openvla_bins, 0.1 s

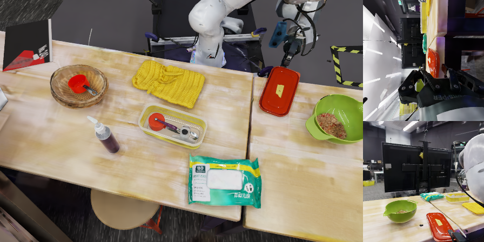R 433 -223 1022, -46 80 -39, 2 45 89, 57. Camera 821, 0 -46 -89

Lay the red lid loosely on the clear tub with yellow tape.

128 128 128 128 128 128 51
